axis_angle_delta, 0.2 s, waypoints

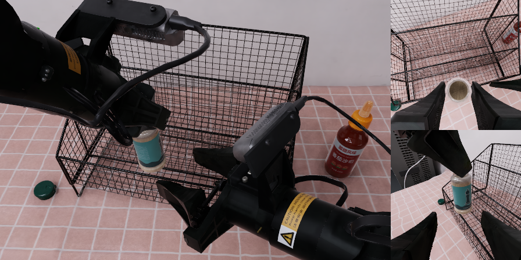R 256 29 193, 59 76 -26, 78 -62 -7, 59. L 306 86 243, 51 -31 -80, -46 -89 5, 34. Camera 26 12 510, 69 1 -73, 0 -100 -2

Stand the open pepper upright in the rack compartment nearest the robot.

right position: 1.4 -3.7 -0.5; rotation: -0.35 0.76 -0.55 11.7; gripper: 6.0
left position: 2.7 -2.2 -0.6; rotation: 0.71 -0.12 -0.69 4.0; gripper: 0.0
